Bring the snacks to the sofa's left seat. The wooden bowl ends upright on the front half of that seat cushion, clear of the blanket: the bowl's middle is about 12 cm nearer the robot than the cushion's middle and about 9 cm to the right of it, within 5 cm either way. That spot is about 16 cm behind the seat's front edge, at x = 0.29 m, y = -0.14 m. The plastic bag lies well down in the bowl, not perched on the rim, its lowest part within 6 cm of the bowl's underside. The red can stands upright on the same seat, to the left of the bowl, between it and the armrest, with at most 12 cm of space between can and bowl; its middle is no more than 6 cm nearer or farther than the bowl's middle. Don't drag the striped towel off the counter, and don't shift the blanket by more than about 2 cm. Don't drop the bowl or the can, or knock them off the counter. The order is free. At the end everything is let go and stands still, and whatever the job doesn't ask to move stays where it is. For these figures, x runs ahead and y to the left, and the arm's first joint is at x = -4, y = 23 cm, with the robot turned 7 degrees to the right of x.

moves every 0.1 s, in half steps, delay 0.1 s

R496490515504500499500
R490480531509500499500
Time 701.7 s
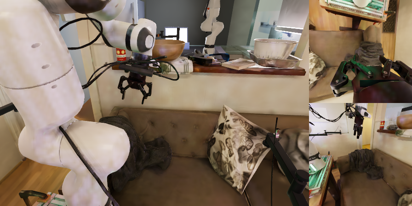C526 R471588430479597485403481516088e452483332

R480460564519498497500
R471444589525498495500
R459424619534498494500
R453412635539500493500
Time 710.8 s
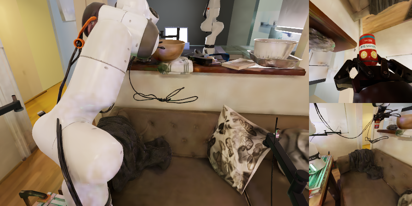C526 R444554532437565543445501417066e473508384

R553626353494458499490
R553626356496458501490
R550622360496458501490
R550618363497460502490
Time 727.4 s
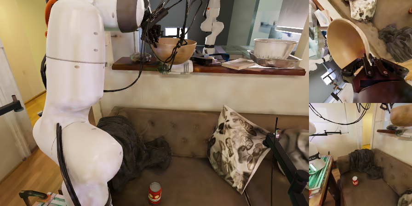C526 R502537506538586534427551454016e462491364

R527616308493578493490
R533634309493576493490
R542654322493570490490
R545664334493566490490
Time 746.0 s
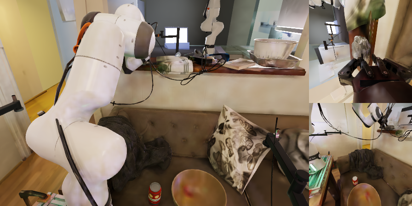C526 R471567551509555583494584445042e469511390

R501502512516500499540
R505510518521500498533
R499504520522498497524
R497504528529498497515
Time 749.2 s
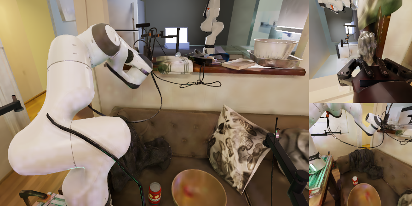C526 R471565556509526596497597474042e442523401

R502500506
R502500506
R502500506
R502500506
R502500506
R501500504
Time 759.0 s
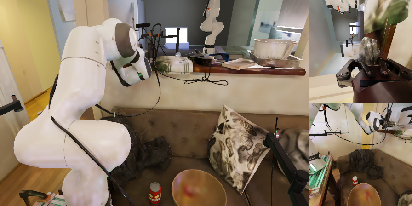C526 R477557554507518598499598482051e456517398

hold
hold
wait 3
R508500483498508501490
R515502468497516502490
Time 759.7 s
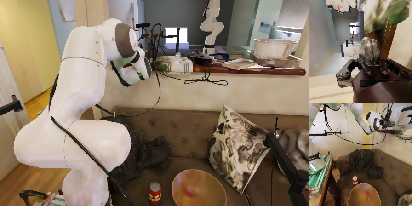C526 R478557554508518598498598482051e454517398

R522508437492530503490
R524512407488538503490
R529516372483550504490
R538518345477560506490
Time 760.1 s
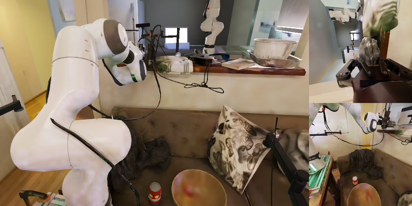C526 R483557549523517596493598484051e445516396

R548530328474566508490
R552544323470568513490e274524418
R559560330472566512490e251600431
R551540364481554508490e282622449
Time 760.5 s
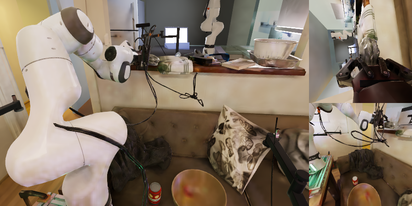C526 R489561530549528582482596478051e421514388

R555530374488556501490e282694459
R538506409496542493490
R553524397499552496490
R575552372500562500490
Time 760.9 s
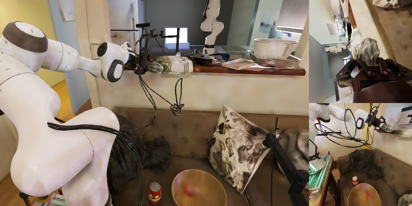C526 R493566513564539567470592474051e395529380

R599578346501574504490
R606584332499578503490
R605588330499580503490e467632486
R602590330498580504490e484592494
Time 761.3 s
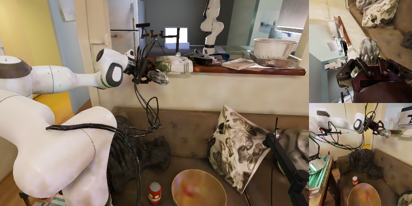C526 R504579496578544544458589484051e384552378

R599594332498578508490
R593598334499576513490
R592602337498576516490e521502527
R592606339497576514490e532484541
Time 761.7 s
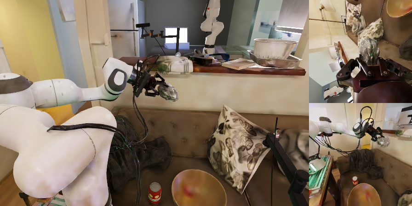C526 R516593475587548513451587501051e383564379

R593610341497576517490
R589614342498576518490
R580620347497576521490e569452574
R575620353497576521490e584446581
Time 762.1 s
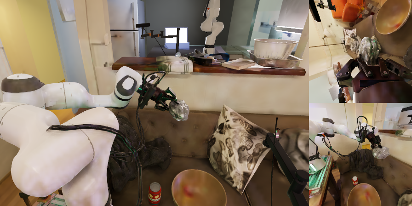C526 R530609453583553482450585518051e388566385

R565628360500574522490
R555632364502574525490
R547634369506564523490e604448575
R540636374507554522490e600450566
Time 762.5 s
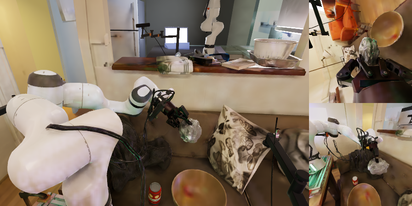C526 R542628433569558456454582535051e399566396

R531644378511548519490
R524646382512544518490
R520650390514542517490
R521654395514540514490e611478546
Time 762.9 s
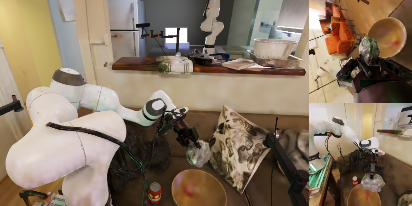C526 R549649415553563444458578547051e413567404

R521656399513540513490e622486545
R521658402516540513490
R514662423517532515490
R509666446520526515490
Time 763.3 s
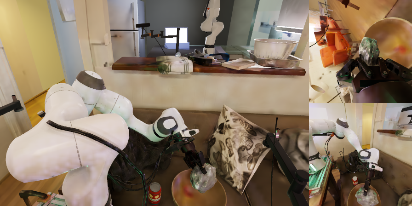C526 R554673399540568439463573557051e428570409

R502656470521516513490e615510517
R497646485518510512490e605514509
R493616493513508508490
R493586497509506506490
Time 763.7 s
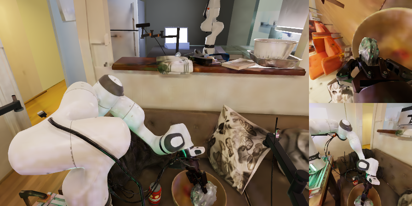C526 R555696394532576444463564567051e442574412

R496560498504504502490
R497548495e545502499
R494534492e542492501
R495522489
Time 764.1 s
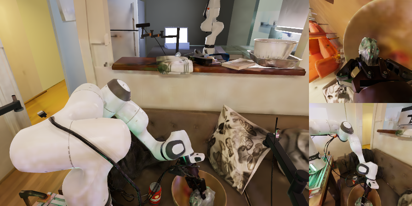C526 R555706395531578446463562569051e448577412

R497508488499506503533
R495498489501506504533
R493496490501506504533
R491494490498504504526
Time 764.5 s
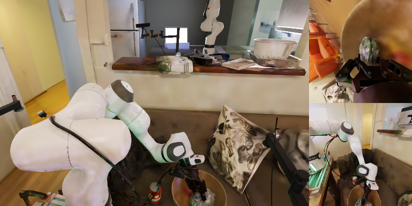C526 R556708395531578446463562569062e451577412

R483480504506504508517e532436505
R478464517515504512508e536410507
R469428533526504517500
R461394543532504522500
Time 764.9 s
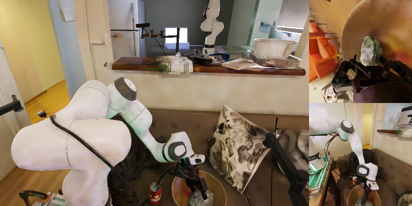C526 R556707396530580448463560571084e454572412

R456354542530502523500
R448328537527502523500
R447330529523500520500
R446340517518498519500
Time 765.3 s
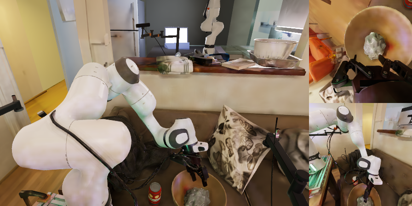C526 R555689405525588460461547579083e457552411

R446374502511498517500
R449406493506498516500
R457444486501498512500
R466470482497496509500
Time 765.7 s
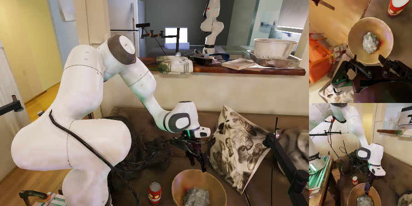C526 R552670409520593468459538583083e455533406

R473486482494496506500
R481492482494496506500
R483492485496496505500e491492497
R487492487496496505500
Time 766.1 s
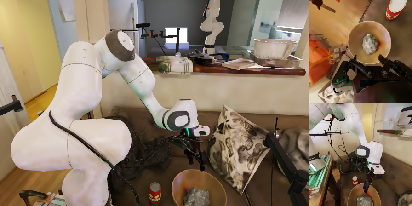C526 R550669408519593468459537583083e455529405

R488492489
R489492495
R494492499
R497496502
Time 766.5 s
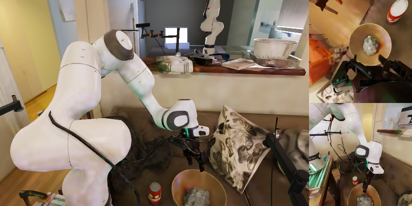C526 R548668406518593467457538582083e454529405

hold
hold
hold
hold
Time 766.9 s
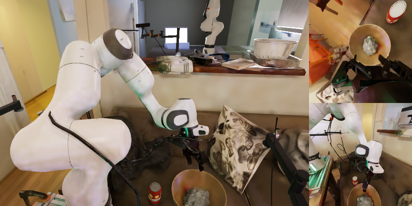C526 R548667407517593467456537582083e453528404

hold
hold
hold
hold
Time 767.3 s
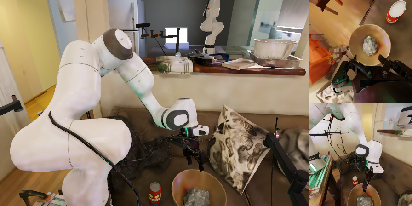C526 R548667407517593467456537582083e453528404

hold
hold
hold
hold
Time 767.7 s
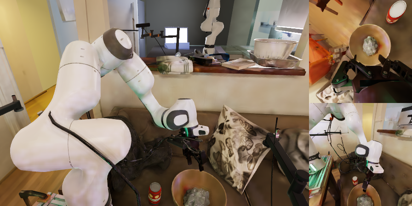C526 R548667407517593467456537582083e453528404

hold
hold
hold
hold
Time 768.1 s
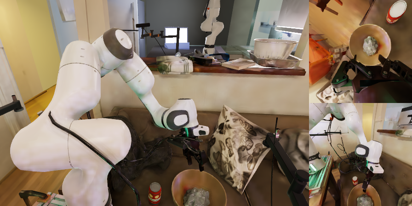C526 R548667406517593467457537582083e453528404

done
